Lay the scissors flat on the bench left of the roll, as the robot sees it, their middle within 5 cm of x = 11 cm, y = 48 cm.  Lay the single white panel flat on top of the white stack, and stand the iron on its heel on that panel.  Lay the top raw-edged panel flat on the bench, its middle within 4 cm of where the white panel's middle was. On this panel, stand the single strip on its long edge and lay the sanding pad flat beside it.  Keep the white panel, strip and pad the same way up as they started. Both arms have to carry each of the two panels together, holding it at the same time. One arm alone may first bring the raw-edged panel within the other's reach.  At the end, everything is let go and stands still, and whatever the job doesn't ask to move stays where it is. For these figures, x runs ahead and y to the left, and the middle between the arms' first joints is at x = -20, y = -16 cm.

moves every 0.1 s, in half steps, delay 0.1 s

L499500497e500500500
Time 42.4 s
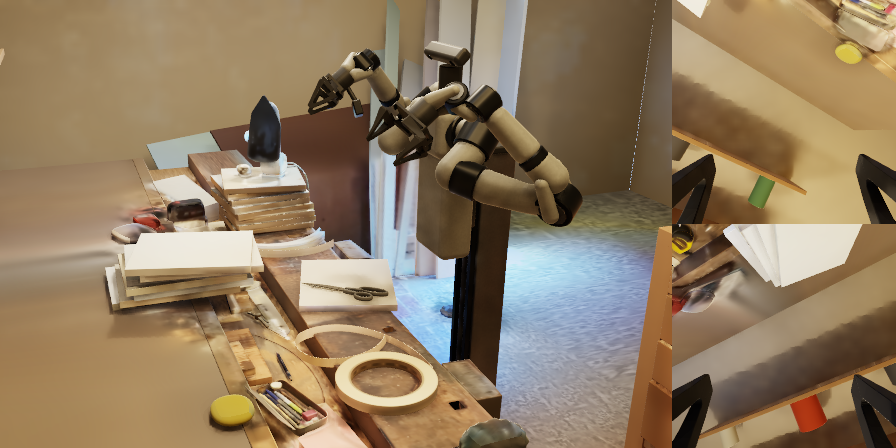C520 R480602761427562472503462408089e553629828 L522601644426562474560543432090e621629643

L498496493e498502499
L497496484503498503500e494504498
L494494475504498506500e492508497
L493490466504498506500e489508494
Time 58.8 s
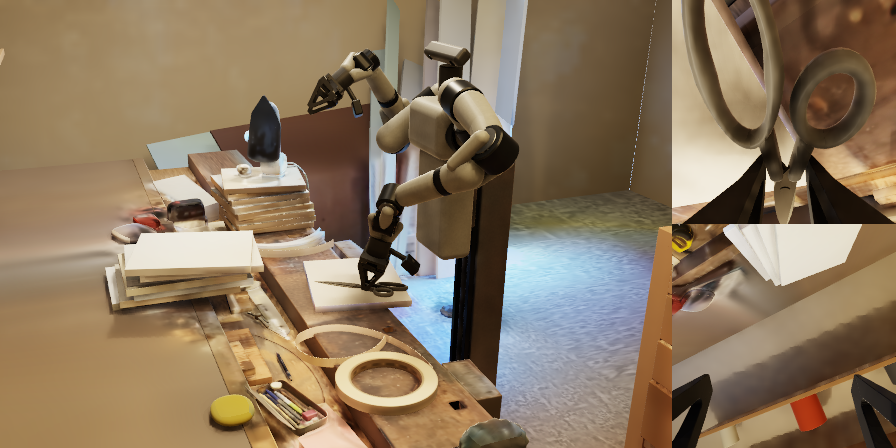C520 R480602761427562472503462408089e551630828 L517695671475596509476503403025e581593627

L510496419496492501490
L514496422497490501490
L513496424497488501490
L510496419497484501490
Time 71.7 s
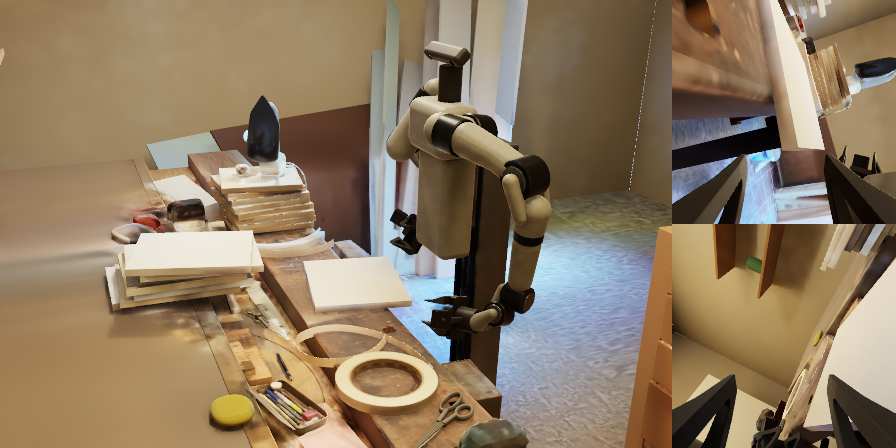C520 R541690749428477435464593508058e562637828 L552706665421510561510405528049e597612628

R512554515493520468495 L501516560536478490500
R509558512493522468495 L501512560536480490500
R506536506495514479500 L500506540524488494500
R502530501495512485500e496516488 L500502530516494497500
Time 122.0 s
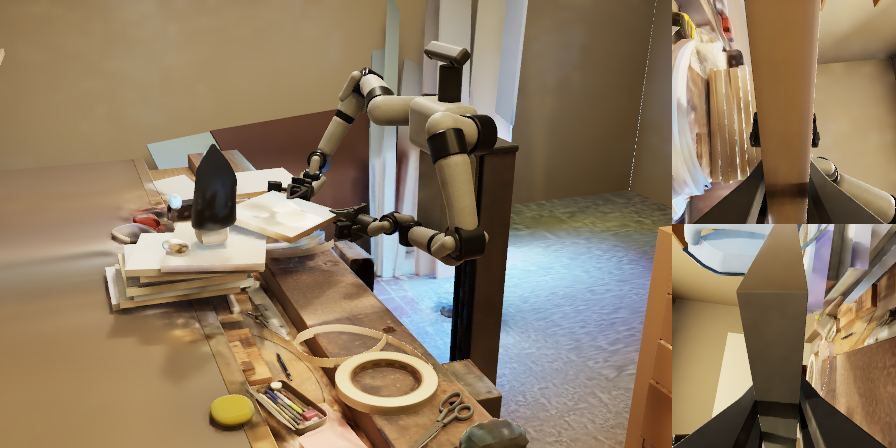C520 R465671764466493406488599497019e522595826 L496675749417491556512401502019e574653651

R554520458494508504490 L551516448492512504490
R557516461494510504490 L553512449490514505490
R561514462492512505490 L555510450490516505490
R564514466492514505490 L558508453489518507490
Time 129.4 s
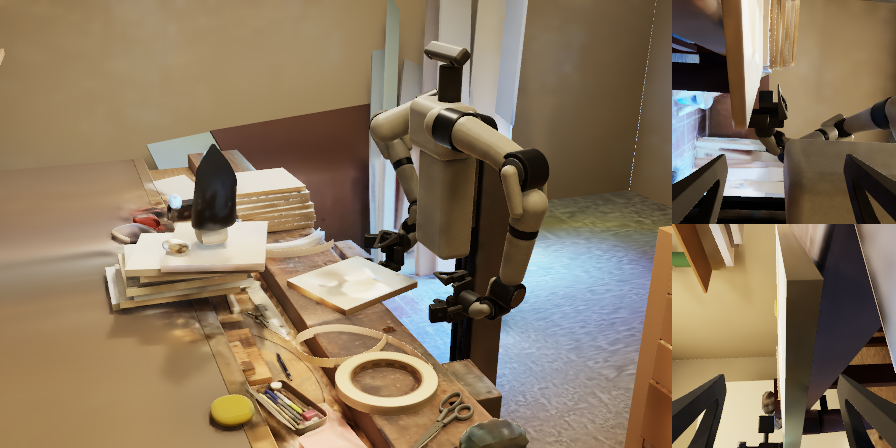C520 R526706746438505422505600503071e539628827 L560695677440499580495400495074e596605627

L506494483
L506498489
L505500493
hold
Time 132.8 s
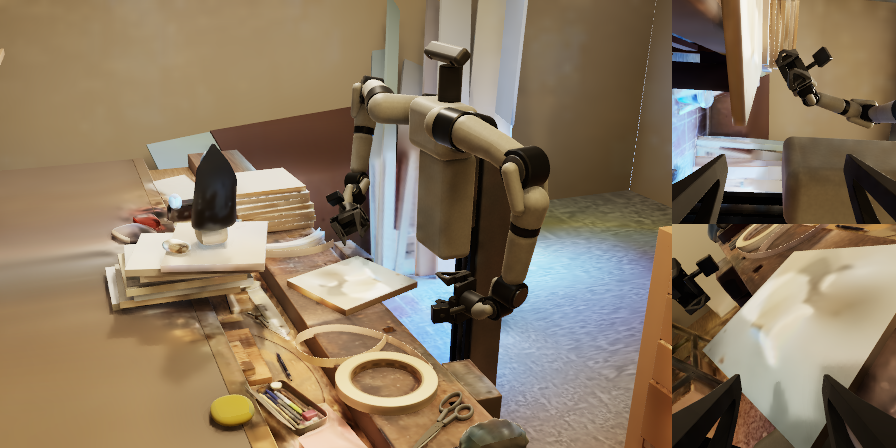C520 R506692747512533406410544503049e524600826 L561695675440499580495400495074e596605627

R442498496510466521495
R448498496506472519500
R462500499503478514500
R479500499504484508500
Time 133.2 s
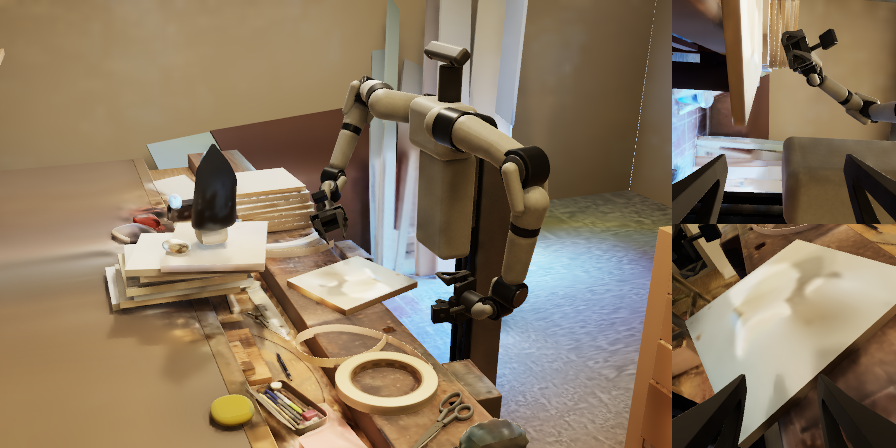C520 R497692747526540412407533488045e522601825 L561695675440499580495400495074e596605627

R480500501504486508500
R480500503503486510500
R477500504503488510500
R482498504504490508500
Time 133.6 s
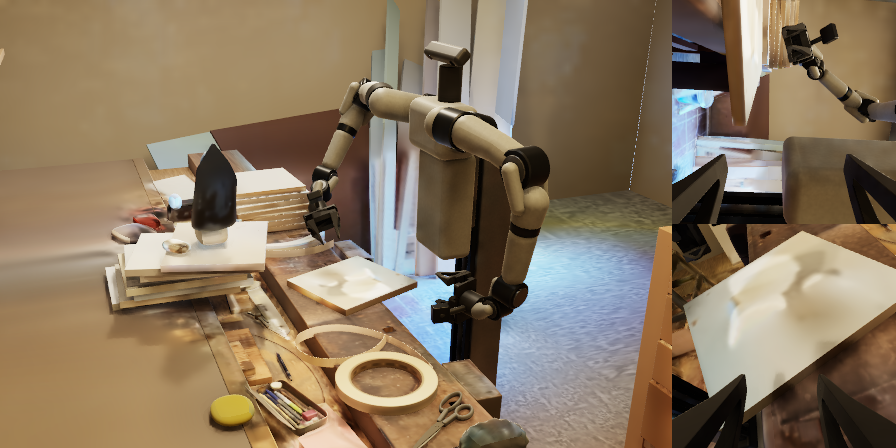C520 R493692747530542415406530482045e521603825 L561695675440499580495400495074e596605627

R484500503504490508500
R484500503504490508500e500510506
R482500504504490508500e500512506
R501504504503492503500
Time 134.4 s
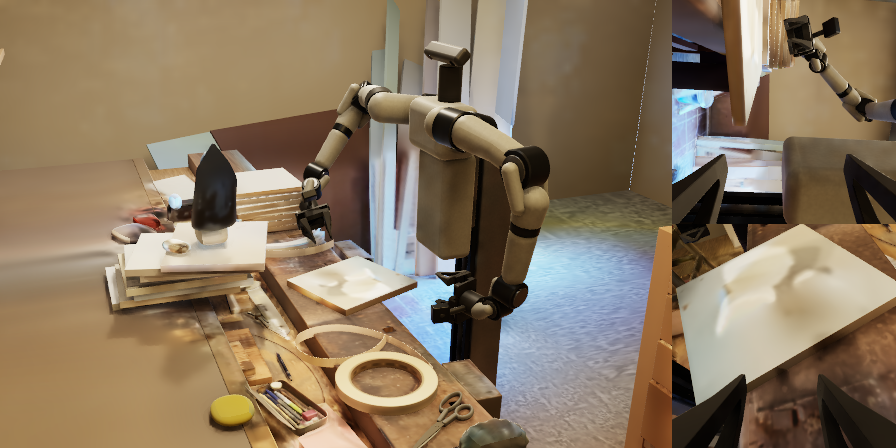C520 R489692748533546418406525476045e520604825 L561695675440499580495400495074e596605627

R488502510507486511495
R474504518513476524495
R463502519516474531500
R469496510514476531500
R478498507515476529500
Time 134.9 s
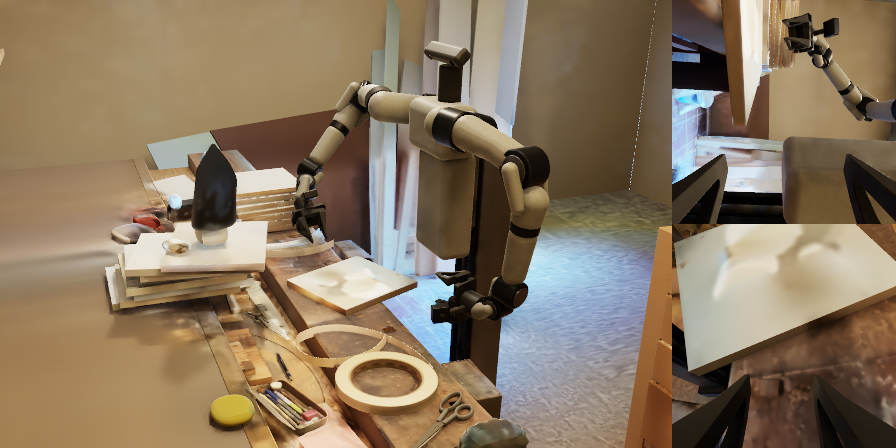C520 R485694753537560429408512462040e520603825 L561695675440499580495400495074e596605627

R482496502514476531500
R481494499514476533500
R479494499512476532500
R480494501512476532500
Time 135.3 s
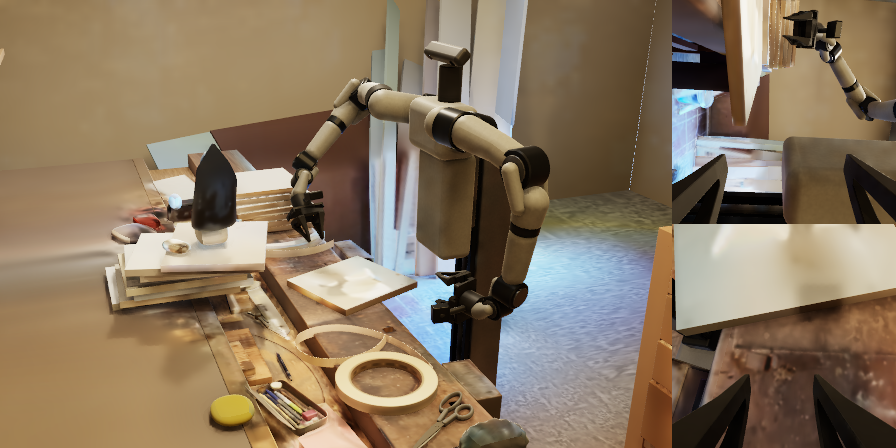C520 R483694753535574442415499447040e519601825 L561695675440499580495400495074e596605627

R480494501514476533500
R481494499514474533495
R479494499512474532495
R481496499511474529500
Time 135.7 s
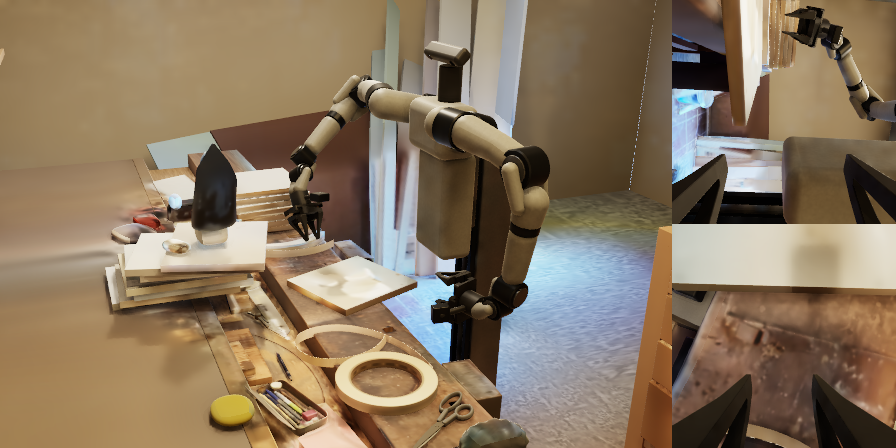C520 R481694754527586457430487430035e519599825 L561695675440499580495400495074e596605627

R481496499511474529500
R479494499510472531500
R481494499510472531500
R482496502509470529500
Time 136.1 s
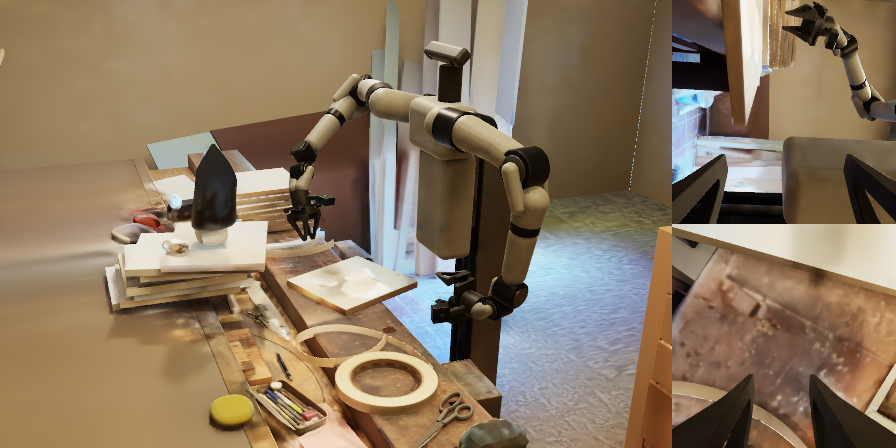C520 R478695754517593467445481418035e519599825 L561695675440499580495400495074e596605627

R483496500509470527500
R485498501510468525500
R488498498508468524500
R488500504508468524500
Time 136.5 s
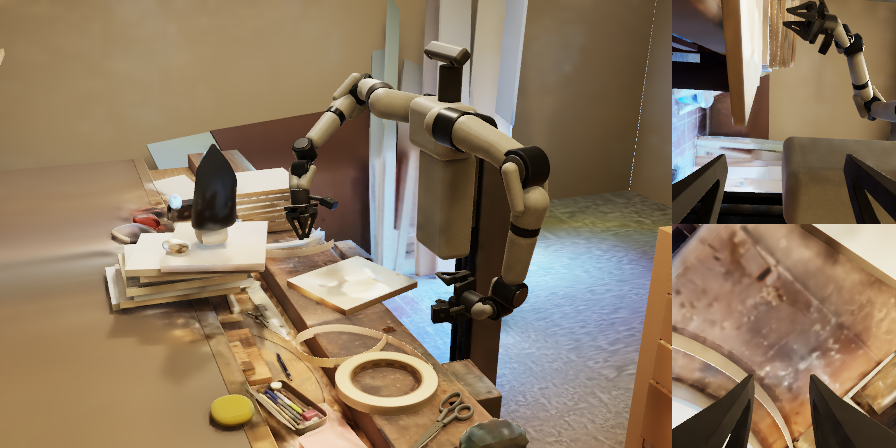C520 R474694756505597478468481407035e519598825 L561695675440499580495400495074e596605627

R492502504510466521500
R492502505510466521500
R487502506510466521500
R492504510511464517495
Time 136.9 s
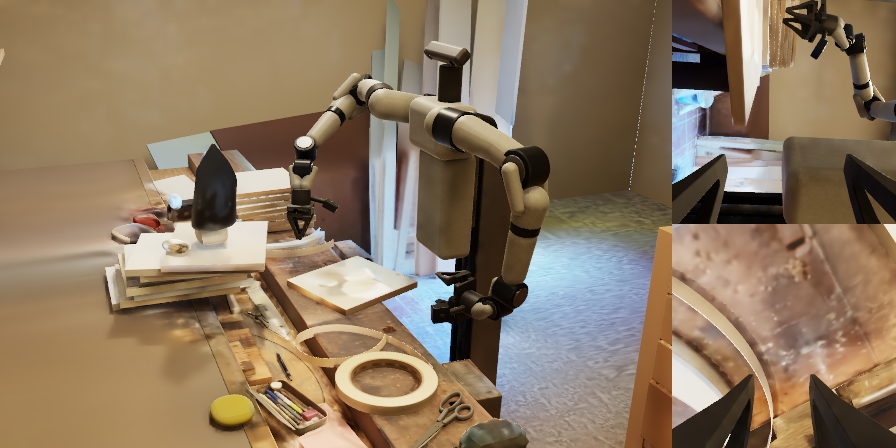C520 R472695758495599486493485401035e519599825 L561695675440499580495400495074e596605627

R492502516512464515495
R493500514510468512500
R494500511509474510500
R495500509506480506500
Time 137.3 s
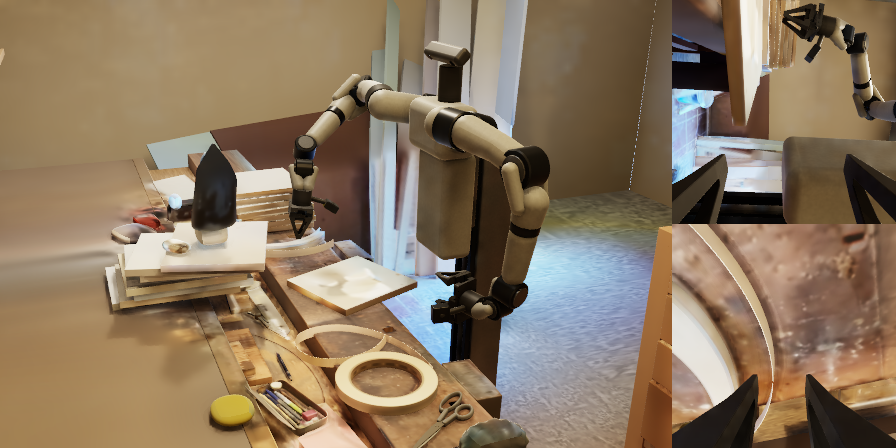C520 R470696763489599493515495401029e518600825 L561695675440499580495400495074e596605627

R498500506505484504500
R497500508505486504500
R497500509505486504500
R497500508503488503500
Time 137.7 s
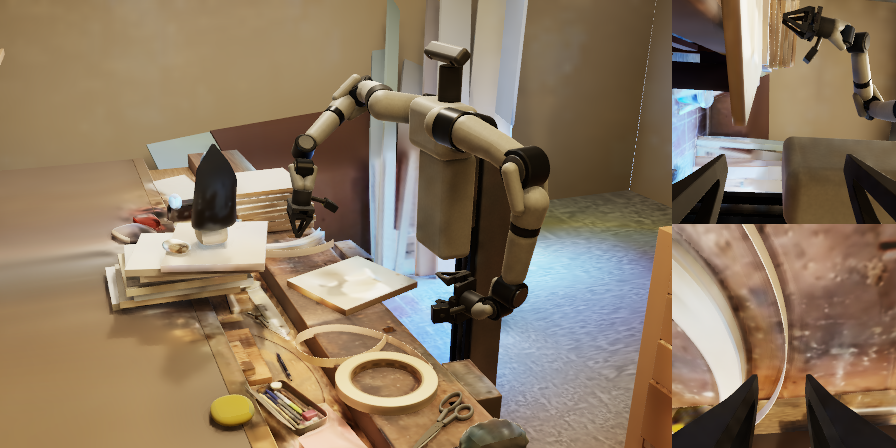C520 R470696765486599496526500403029e518600825 L561695675440499580495400495074e596605627

R499500502502494501500
hold
R499498496
R499498496
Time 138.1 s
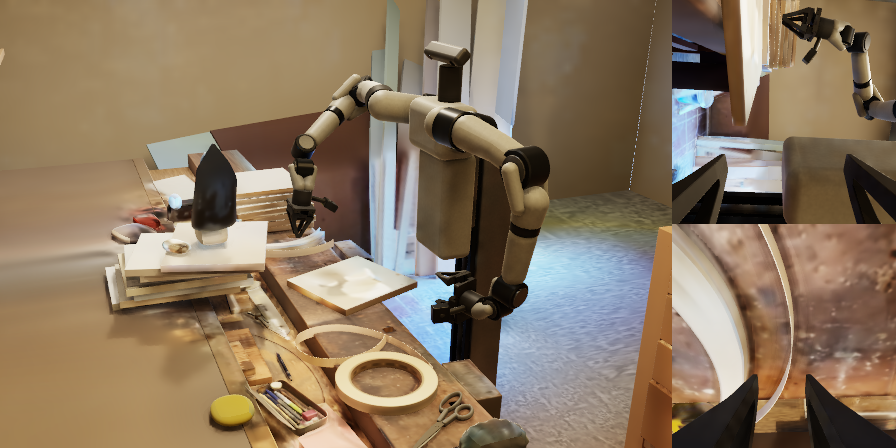C520 R470696766486599497528501404029e518601825 L561695675440499580495400495074e596605627

R499498496
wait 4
R498524493500502500495
R497548486498506499495
R498562487
R498558493
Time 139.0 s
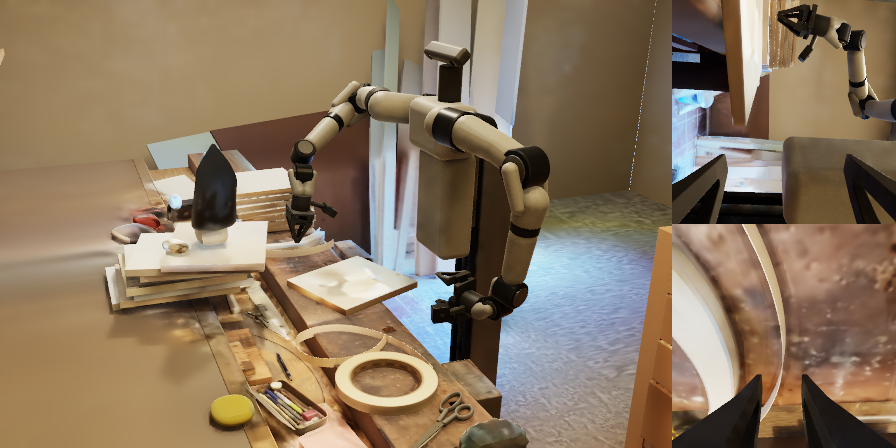C520 R469703763487599496526500403024e518608824 L561695675440499580495400495074e596605627

R493550495
R494546498
R499528497500502500475
R501510498500502500475
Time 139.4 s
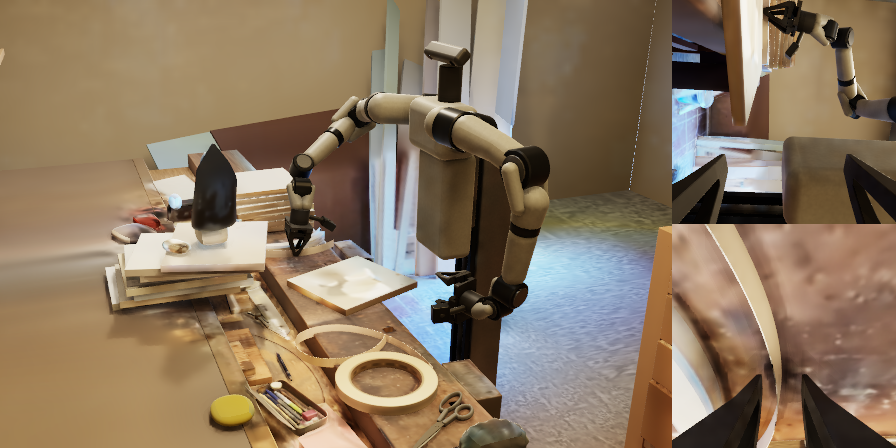C520 R469711762487599496525499403012e518617823 L561695675440499580495400495074e596605627

R497502501502500501488
hold
hold
hold
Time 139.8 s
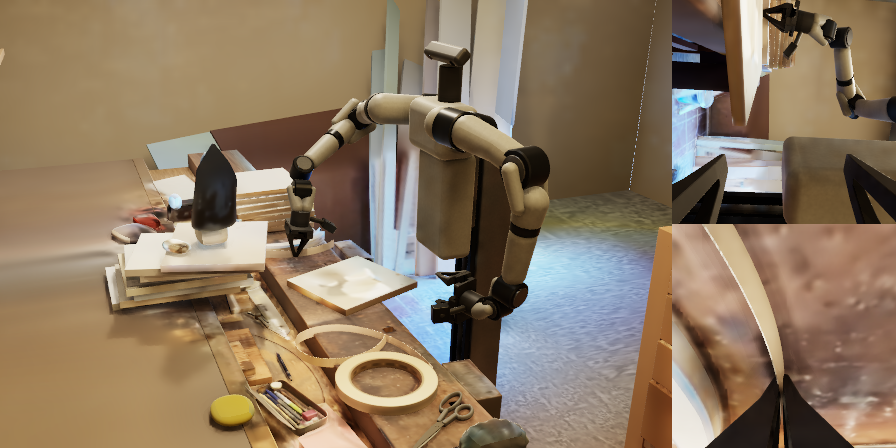C520 R469711762487599497526500403001e518617823 L561695675440499580495400495074e596605627

R501478498
R502456494
R502440490
R499440491
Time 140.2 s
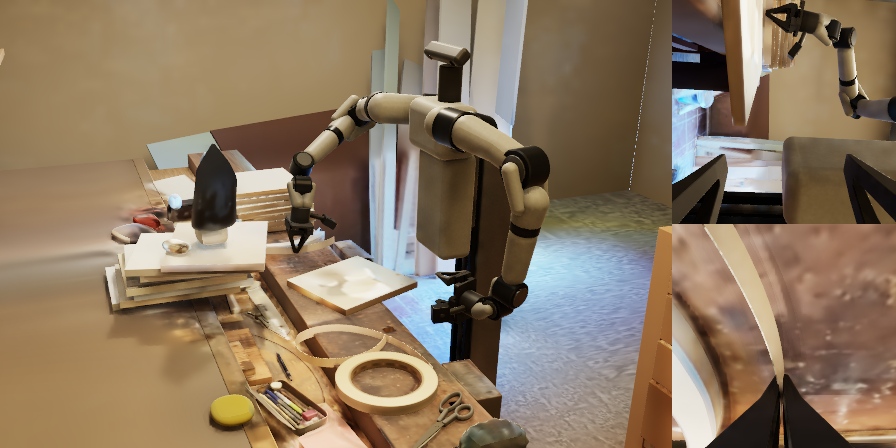C520 R468705761486599496526500403001e518614823 L561695675440499580495400495074e596605627

R503464499
R502486501
hold
R504500499
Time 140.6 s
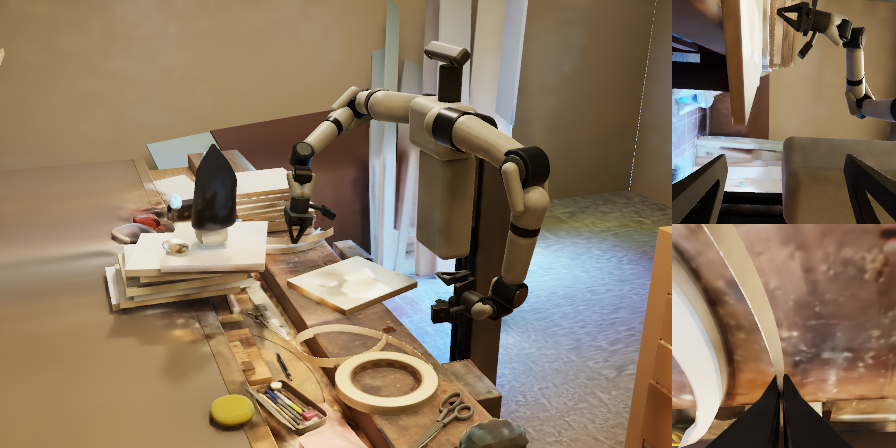C520 R468700761486599497526500403001e517609824 L561695675440499580495400495074e596605627

hold
hold
hold
hold
hold
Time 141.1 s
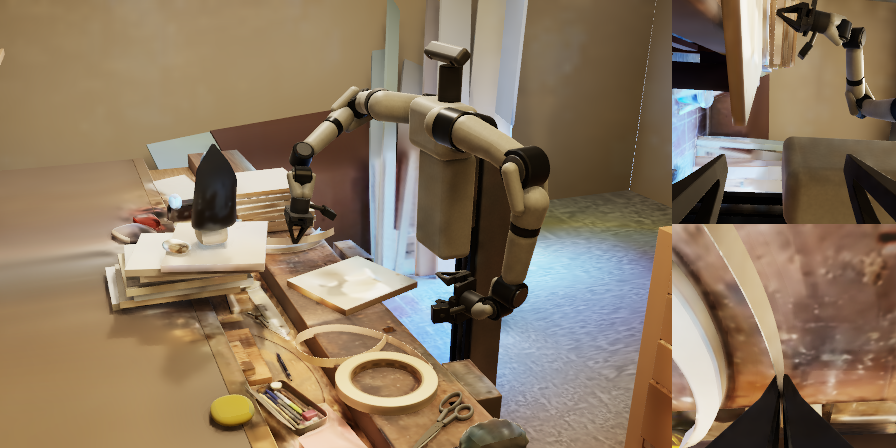C520 R469700761486599497526500403001e517610823 L561695675440499580495400495074e596605627

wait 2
R511496483503500492499
R521492465505500485499
R524488441506498477499
R521490435508498473499
R521490431503500474499
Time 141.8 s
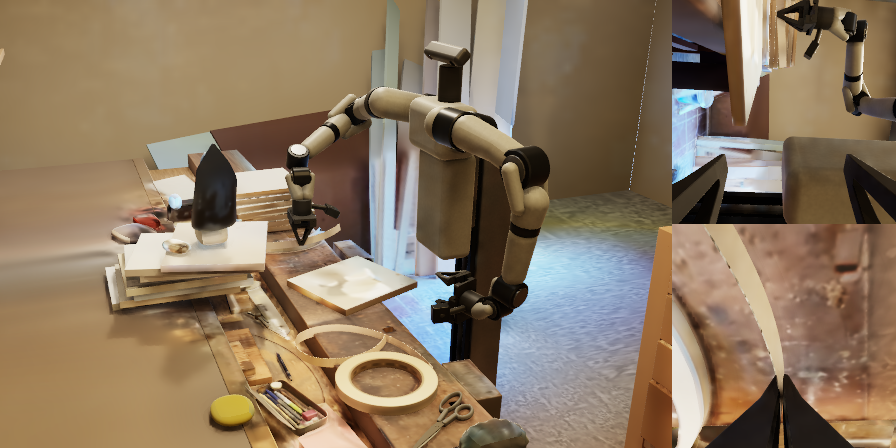C520 R475700754503600504525503403001e514617819 L561695675440499580495400495074e596605627

R523490430503502475499
R524490434502504482499
R527488433501506485499
R530486436501506492499
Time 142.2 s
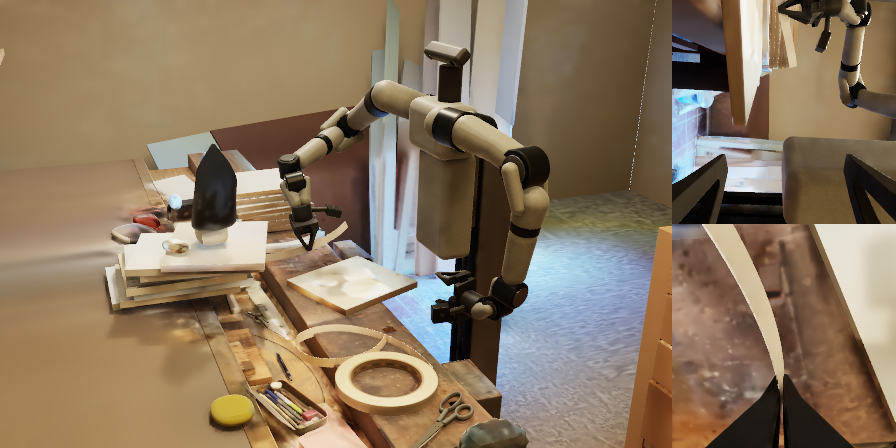C520 R481698741518598506523502403001e509624812 L561695675440499580495400495074e596605627

R531486439502508494499
R535486438500508500499e484492479
R536486436499508504499e483486481
R529488438498510510499
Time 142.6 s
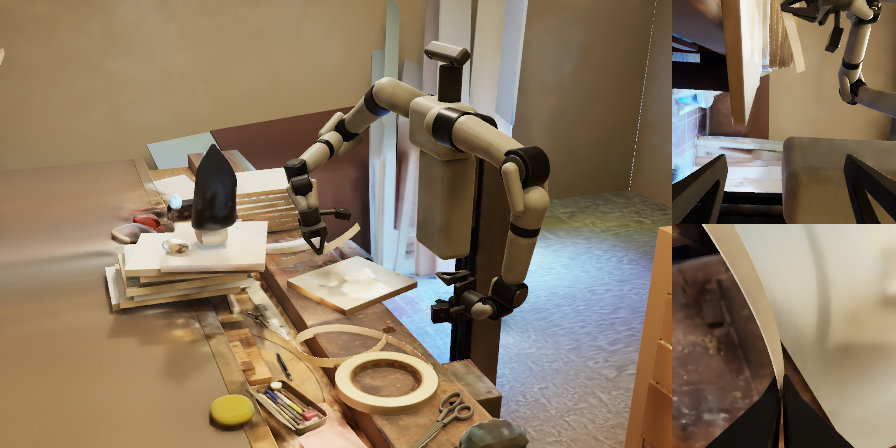C520 R491697730522597508517504401001e507626807 L561695675440499580495400495074e596605627

R524490439500512513499
R535498440500510513499
R539504440498510512499e490508475
R539506440496512516499e491504473
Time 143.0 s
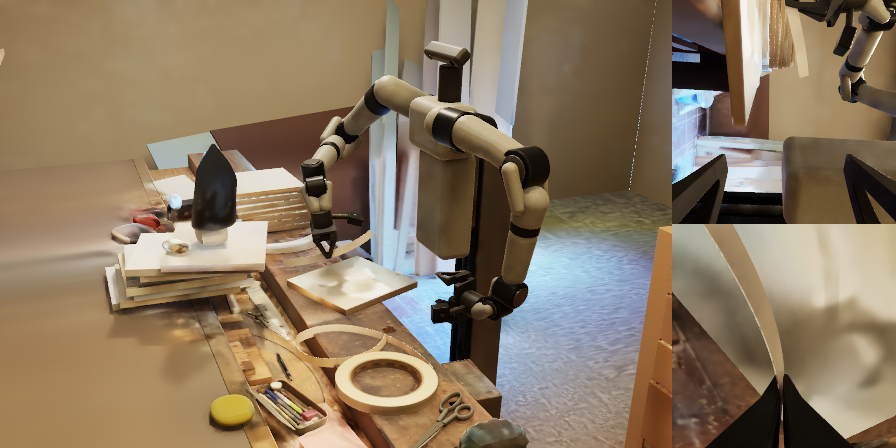C520 R497697719515599507507506400001e506628804 L561695675440499580495400495074e596605627

R531498439494512521499
R523492436492510529499
R533496440492508529499
R534512447493504525499e492516459
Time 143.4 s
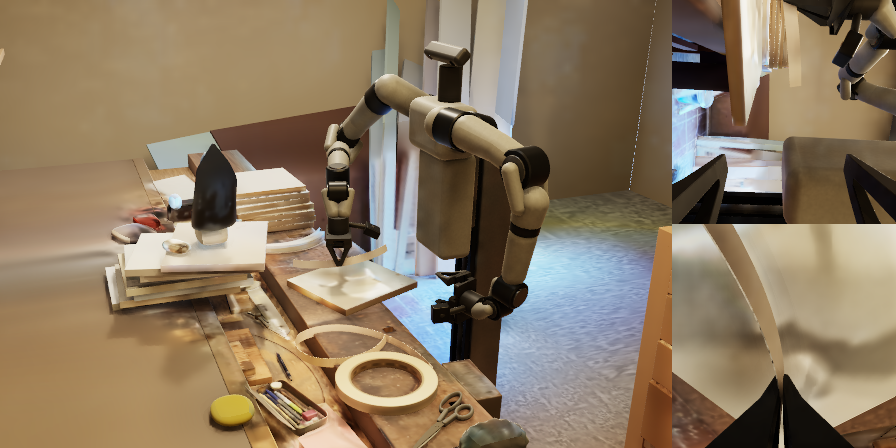C520 R503697708497600503498503400001e505631798 L561695675440499580495400495074e596605627

R523518453494502521499e485504454
R502512465495500519499
R490510469495502513499
R496516477498500506499e486496474
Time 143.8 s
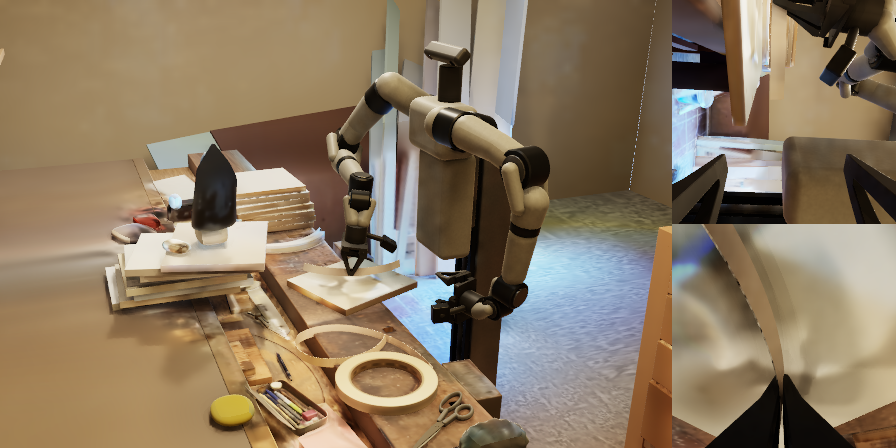C520 R508700702487599501497501400001e504633792 L561695675440499580495400495074e596605627

R500520483e485490476
R495510483
R494506483
R495510490
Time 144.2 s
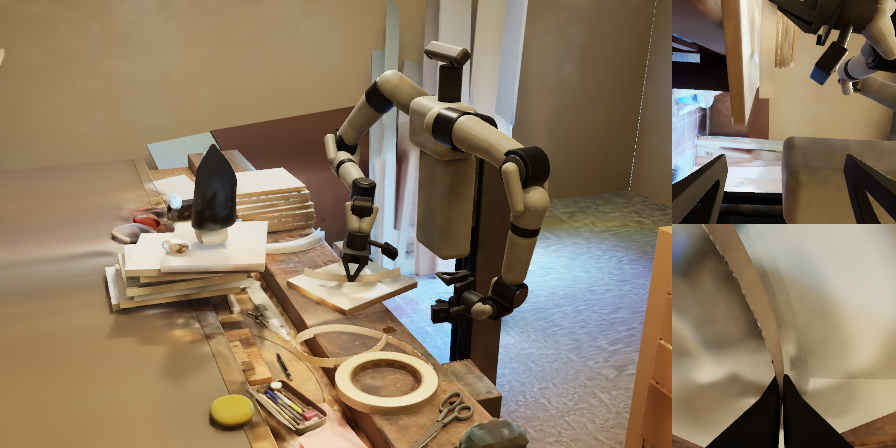C520 R508704700487599502497502400001e502633788 L561695675440499580495400495074e596605627

R496514492e490488486
R496514492e488486485
R495508492
R493504491497500503527
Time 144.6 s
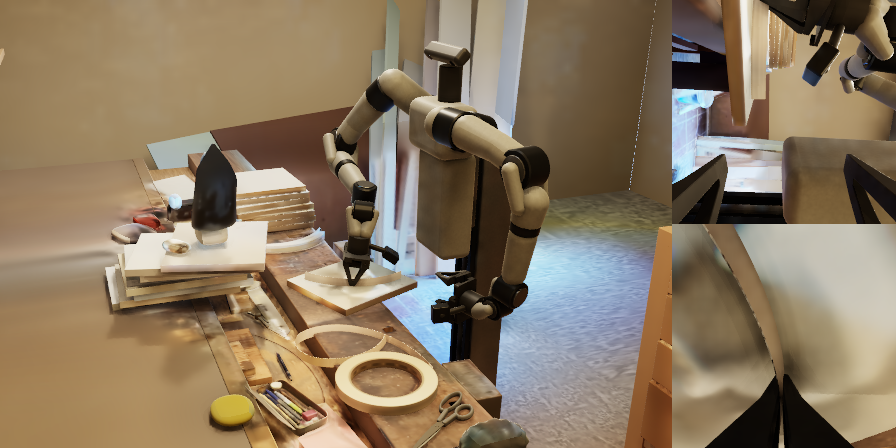C520 R509706700487599502498501400001e501632787 L561695675440499580495400495074e596605627

R493502495497500503527
R493500495497500501521
R497500497
R496500494
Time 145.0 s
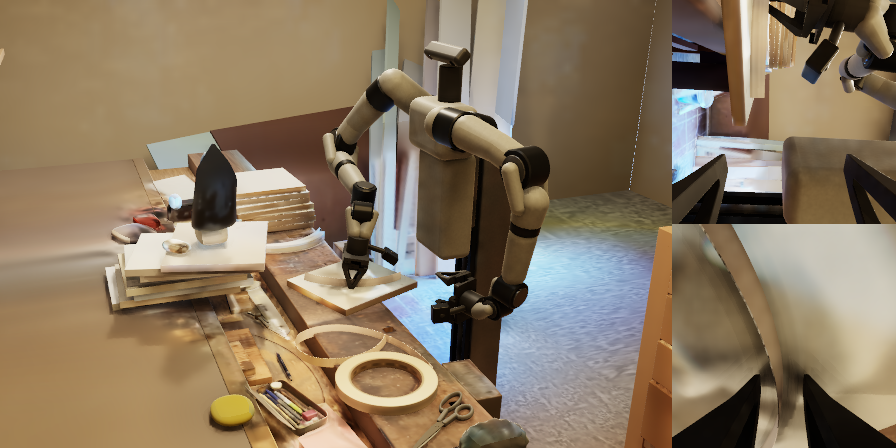C520 R509706699487599501497501400027e501632787 L561695675440499580495400495074e596605627

R496500494
R497500497
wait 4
R502482501
R504462499
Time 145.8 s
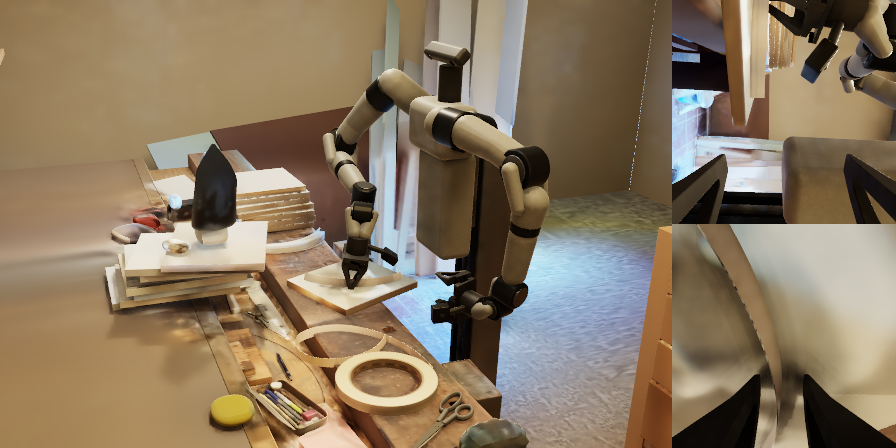C520 R508706699486599500497500400027e501631787 L561695675440499580495400495074e596605627

R504440501499502502500
R501432509502506501500
R483450528500518500500e487446519
R468468541498528499500e492440529
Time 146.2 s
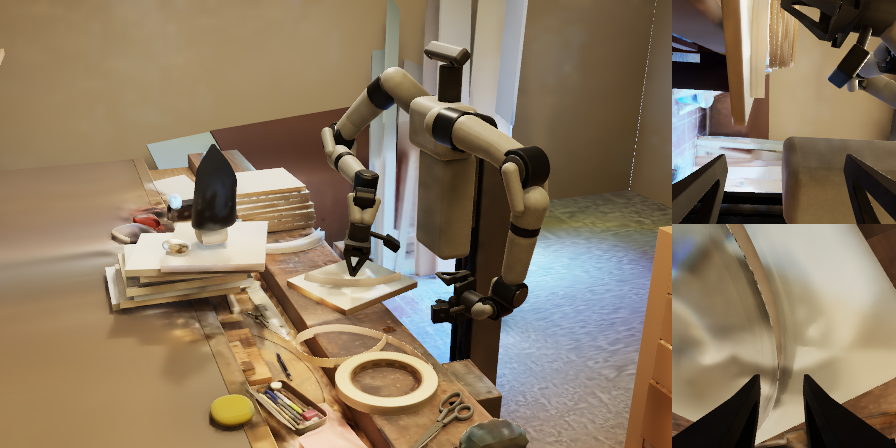C520 R509694700487599499493498400027e500626789 L561695675440499580495400495074e596605627

R451486559503534503500
R453492559506536502500
R457496561508538501500
R457494561509538503500e499460519
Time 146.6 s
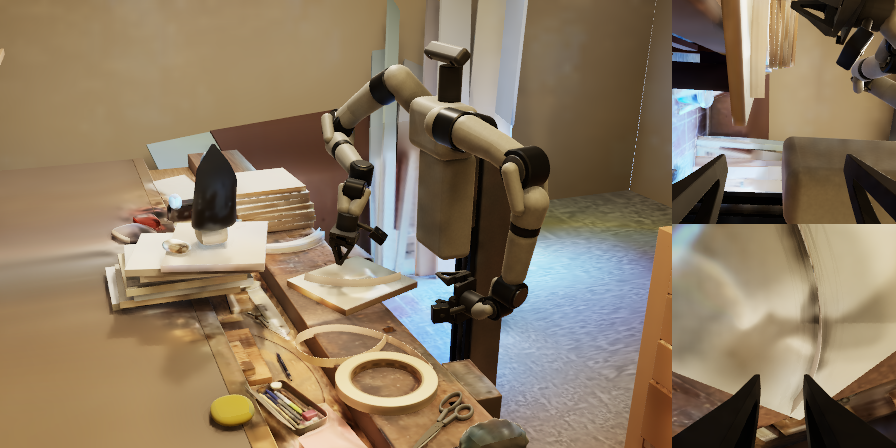C520 R499693711485599506468500405027e500618795 L561695675440499580495400495074e596605627

R460492562508538503500e498454516
R453488559504538506500
R448488562502540507500
R455488560499540508500
